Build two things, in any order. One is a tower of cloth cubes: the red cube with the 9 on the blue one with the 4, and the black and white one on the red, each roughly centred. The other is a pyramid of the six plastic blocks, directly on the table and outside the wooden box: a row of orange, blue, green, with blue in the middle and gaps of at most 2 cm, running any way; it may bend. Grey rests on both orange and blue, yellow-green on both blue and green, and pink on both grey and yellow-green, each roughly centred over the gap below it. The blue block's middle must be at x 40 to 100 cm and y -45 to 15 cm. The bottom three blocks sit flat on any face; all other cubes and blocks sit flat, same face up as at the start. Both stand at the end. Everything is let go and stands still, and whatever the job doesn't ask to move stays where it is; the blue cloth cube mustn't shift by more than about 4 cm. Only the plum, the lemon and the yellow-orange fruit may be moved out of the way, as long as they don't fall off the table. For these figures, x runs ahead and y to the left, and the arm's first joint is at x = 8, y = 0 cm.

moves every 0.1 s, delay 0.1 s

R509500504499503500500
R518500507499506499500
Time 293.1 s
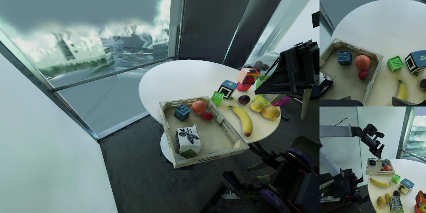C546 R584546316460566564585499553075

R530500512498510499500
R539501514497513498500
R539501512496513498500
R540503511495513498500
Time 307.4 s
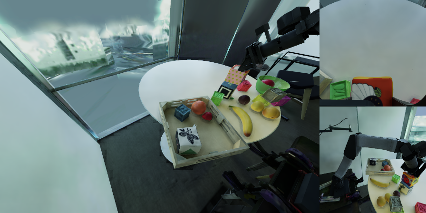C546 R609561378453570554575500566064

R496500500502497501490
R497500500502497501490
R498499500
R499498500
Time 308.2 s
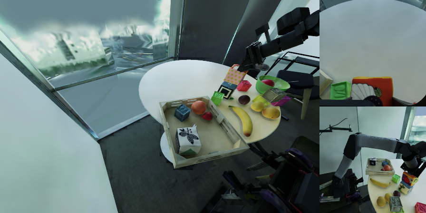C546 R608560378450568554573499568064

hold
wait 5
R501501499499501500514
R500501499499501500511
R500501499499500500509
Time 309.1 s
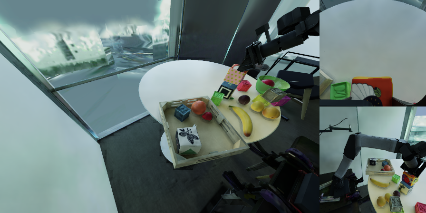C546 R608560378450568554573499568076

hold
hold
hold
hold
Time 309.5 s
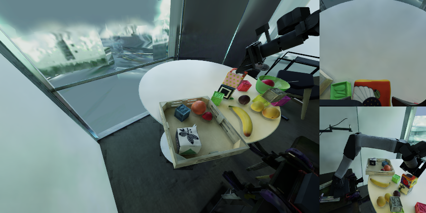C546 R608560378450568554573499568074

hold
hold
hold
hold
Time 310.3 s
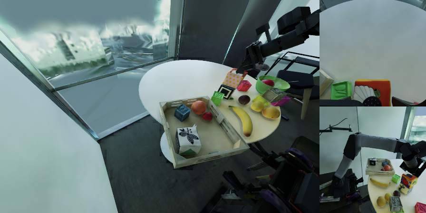C546 R608560378450568554573499568074

R500502501
R500502501
R500502500
R500503500
R500503500
R500503500
R500503500
R500503500
R500503500
R500502500
R500502500
R500502500
R500502500
R500502500
R500502500
R500502500
R499502500
R499499500
R500494500
R500489500
R500485500
R500487499
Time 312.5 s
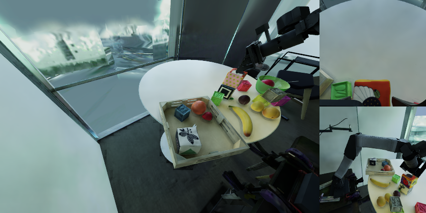C546 R608559379450568553573499568074

R500492498
R500497497
R500498497
R500497499
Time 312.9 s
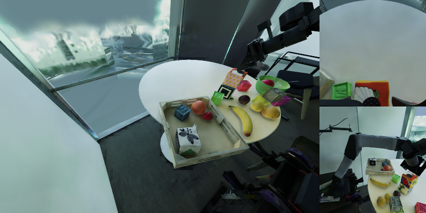C546 R608558378450568553573500568074

R500497499
R500497500
R500497500
R500497500
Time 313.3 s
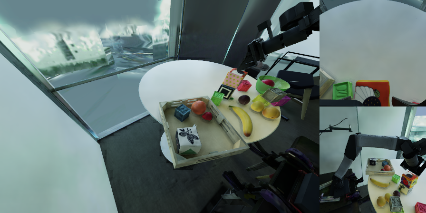C546 R608557378450569553573500568074

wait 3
R500491499502501501500
R499482499503500502500
R491467494505501504500
R483452489507501506500
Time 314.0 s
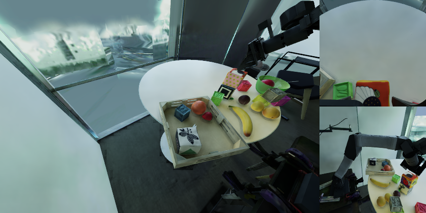C546 R608556378450568554573500568074

R473458481505501504500
R463464474504501502500
R458476470502501500500
R471489478
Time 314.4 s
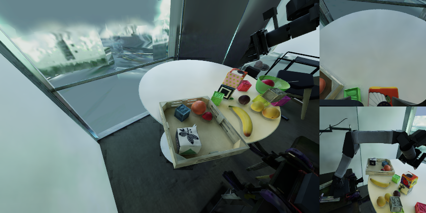C546 R597547372447565554572501570074

R477500483499504497500
R479506485499506495500
R477508481498506494500
R480501484500505496500
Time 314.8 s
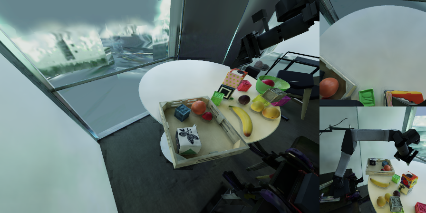C546 R588552366450571550572502569074

R477497483502505496500
R478497483502506496500
R475500481501506495500
R481498486501506497500
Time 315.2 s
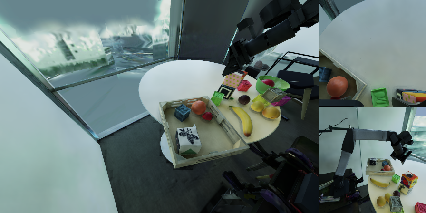C546 R578556359453575547572502569074

R478500485501505497500
R478503484500506496500
R474507481499506495500
R481505485500505496500
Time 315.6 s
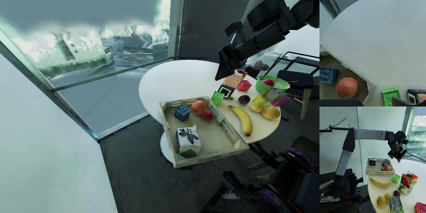C546 R568557354456577546573500568074

R478510484498505496500
R478515484497506495500
R475519482495506494500
R481518486496505494500
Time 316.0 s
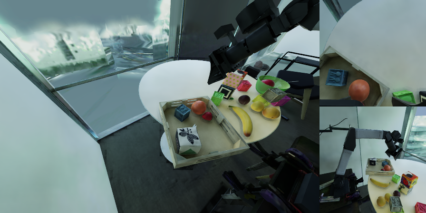C546 R559560348459580545574500568074

R478516483496505494500
R477514483496505495500
R472513482496506495500
R478511486497505495500
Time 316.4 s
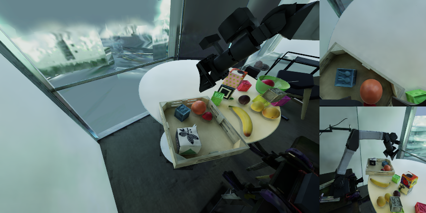C546 R549564342463583541574500567074

R478514483496505494500
R479516482496505494500
R476516482496505494500
R482514484497505494500
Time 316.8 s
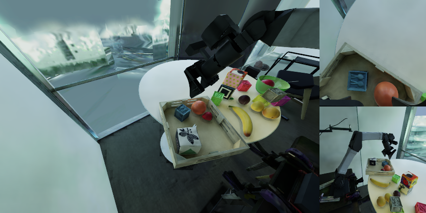C546 R540568336466586537574500567074

R486516487497504495500
R493517491497504495500
R495517495498504496500
R495516497499504496500
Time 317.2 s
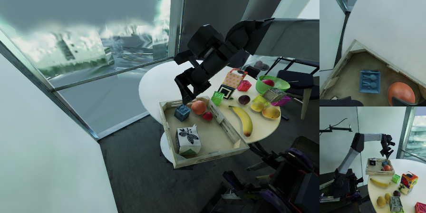C546 R534573332469589534575500567074

R496514497499504496500
R496509498500503497500
R497508498500502498500
R499508499
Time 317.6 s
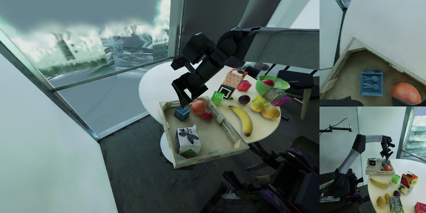C546 R533577331472590533576500565074

R500510501
R500512501
R501513501500502498500
R501512501
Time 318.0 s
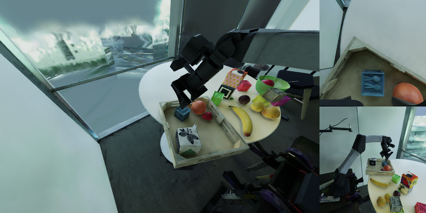C546 R533578331473591532576500565074

R500509502
R500508502
R500507502
R500506502
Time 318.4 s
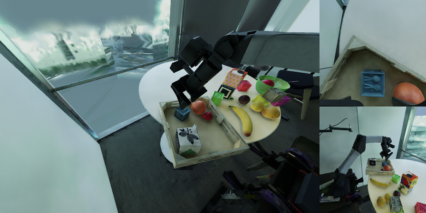C546 R533579331473591532576500565074

R500505502
R500505501
R500504500
R500503499
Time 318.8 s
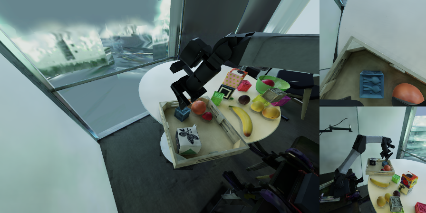C546 R533580331474591533577499564074

hold
hold
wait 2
R499508502
R497516504
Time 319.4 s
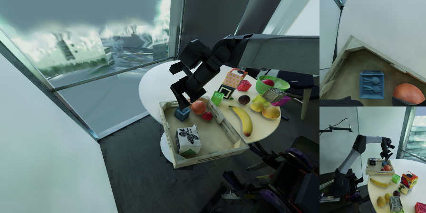C546 R532581331474591533577499564074

R495527506
R493535509
R493532509
R493525509
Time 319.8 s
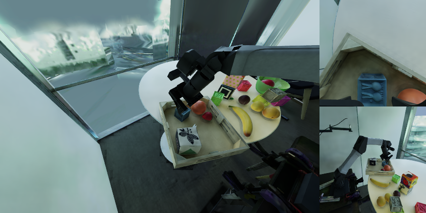C546 R531591332476592532577498564074

R495511508
R496501507502499502500
R497496506502499502500
R498497504
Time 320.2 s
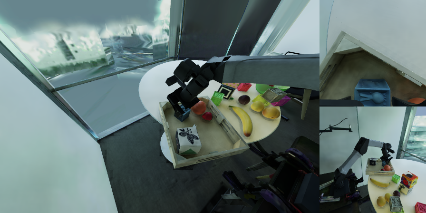C546 R530594333475591532577498564074

R499497503
R500497503
R500497503501499501468
R500497502501499501468
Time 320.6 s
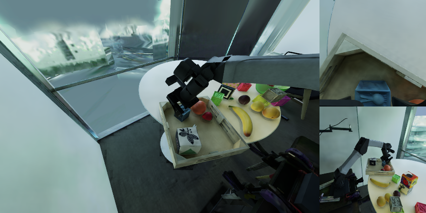C546 R530594333475591533577498564061

R499498500501499500481
R500498500
R500498500
R501498501
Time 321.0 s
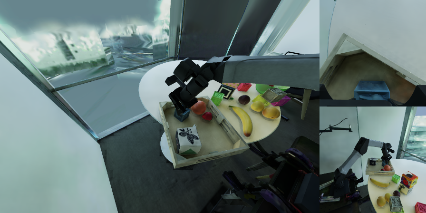C546 R530594333474591533576498564047

R500489500501500501506
R500481500502500503500
R500462500505500505500
R500444500507500507500
R500422501510501510490
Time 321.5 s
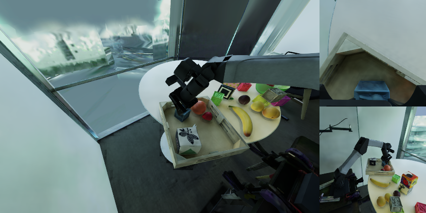C546 R530592333473590534576498565047

R501407502512502511490
R502426501510502509490
R516433502508506507490
R531440503505510505490
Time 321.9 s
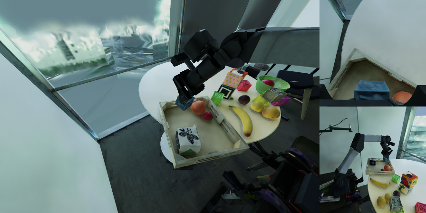C546 R530570334465583544577499564046

R544457503501514501490
R553469505499518500490
R557482506497520498490
R543492502496515498490
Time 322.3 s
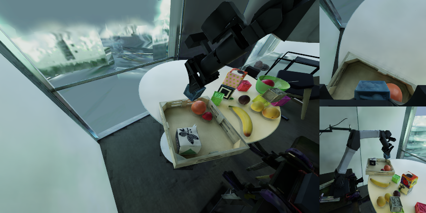C546 R542560336470582549584498554046

R539495501496515498490
R540496500495515499490
R547495500495517499490
R539490501497515500490
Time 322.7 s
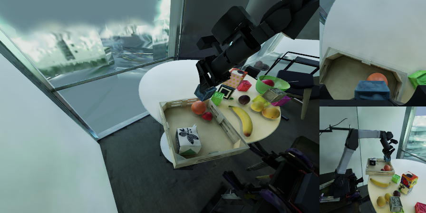C546 R554564337480586548590497543046

R540489502498515500490
R539491501497516501490
R546494501496517500490
R537493501497514501490
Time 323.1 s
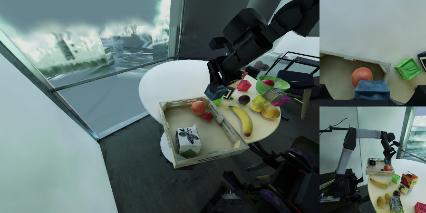C546 R565564339488587547595497530046

R537498501497514501490
R536503500497514501490
R539507500496516501490
R530502503498513502490
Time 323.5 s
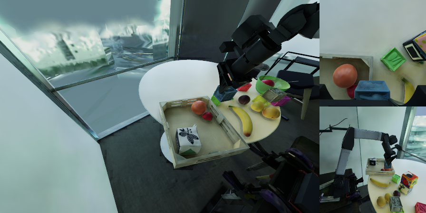C546 R578569339496590542598496518046

R522508505500511503490
R515515504502509503490
R513522504502508503490
R509515505502507503490
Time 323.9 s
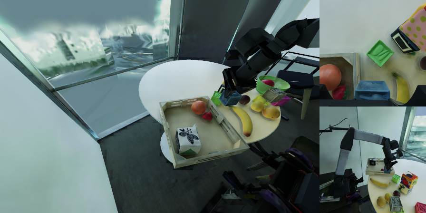C546 R585577339501592538599495510046

R505510509504506504490
R500507511505504504490
R498510508505503504490
R498509506504503503490
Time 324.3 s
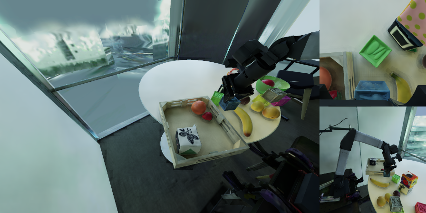C546 R587583339501592539600496507046

R498507506503503503490
R498502506503503503490
R498502506503503503490
R499505504502503502490
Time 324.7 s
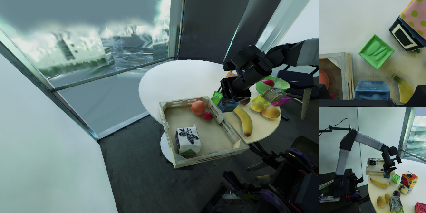C546 R586586340500591541600497507046

R500506503501503502490
R500506503501503502490
R500505503501503502490
R500503503500503501490
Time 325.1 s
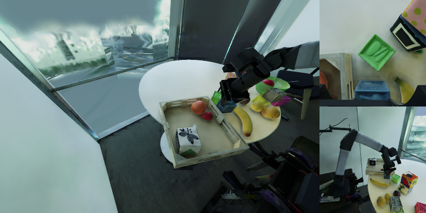C546 R586588340500591542600497507046

R500501503500503501490
R500500503500503501490
R500500503500503501490
R500500503500503501490
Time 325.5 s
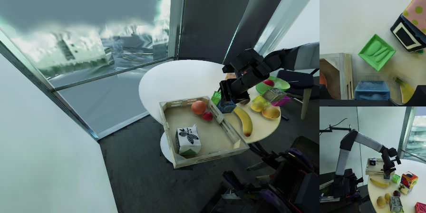C546 R586589340500591542600497507046

R500500502
R500500503
R500499503
R500498502
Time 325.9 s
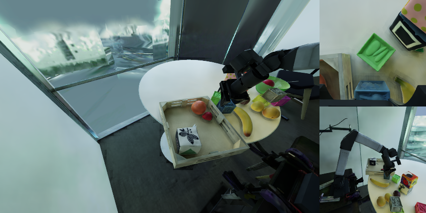C546 R587590340500591541600498505046

R500497502
R500497502
R500497501
R500498501
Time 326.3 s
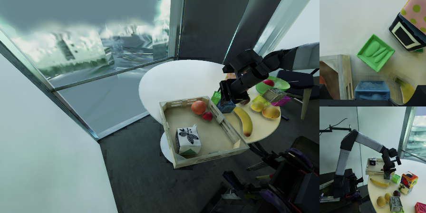C546 R587589341500591542600498504046

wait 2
R500503504500500500507
R500508508
R500513510
R499516510
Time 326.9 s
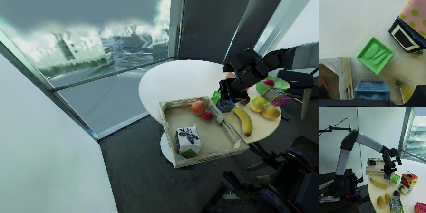C546 R587590343500591542600498503047

R499516507
R498513505
R498508504
R498505503
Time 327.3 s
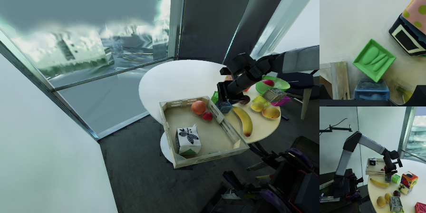C546 R587594344501591542600498503047

R499504501
R500504500
R500505499
R500505499
R500504499499498500519
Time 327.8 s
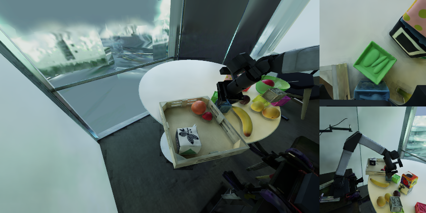C546 R586594345500590543600498503047

R500503498499499500519
R500502498499499500513
R499502497
R499502497
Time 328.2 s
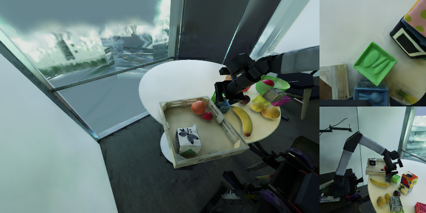C546 R587594345500590543600498504066

R500502498
R500502498
R500493498
R500484498
R500465497
R500447499
R500429498
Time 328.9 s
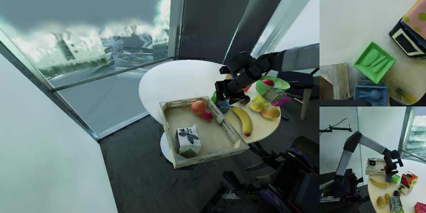C546 R586589346501591541600497504066

R502417495
R507412492
R512411490500501500500
R528423497501503499500
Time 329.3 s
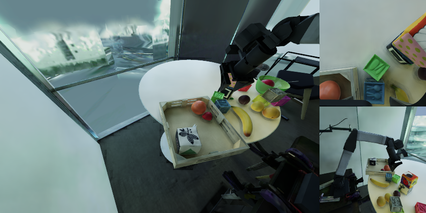C546 R585565350498589546600500504066

R543438503502505498500
R551468508501506497500
R550489511500506496500
R544501513500504496500
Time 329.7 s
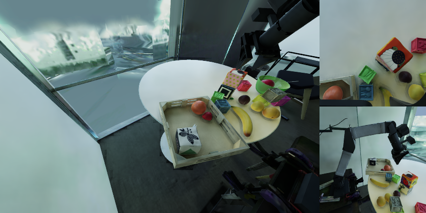C546 R598548355501585552600501496066

R528501509501502497500
R526500514503502498500
R528499519505502499500
R533498525507503499500
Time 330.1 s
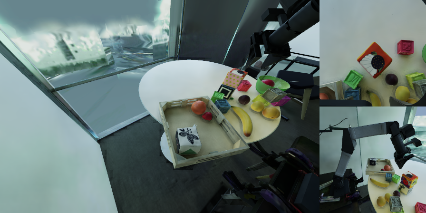C546 R608547358505584554600499493066

R529499521506503499500
R528500522506503499500
R527501523506503499500
R532500527507504499500
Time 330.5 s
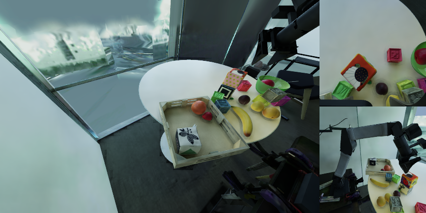C546 R618547365508581559599499488066

R527499523506503499500
R528497524508503499500
R527494526509503499500
R531492530511503499500
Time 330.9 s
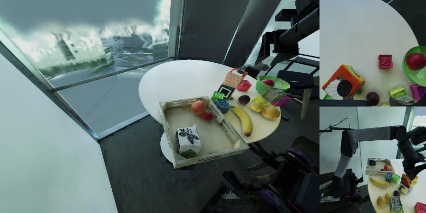C546 R629549371512578562599498483066

R526494525509503499500
R525504523508503499500
R522511522508502499500
R523520524508502499500
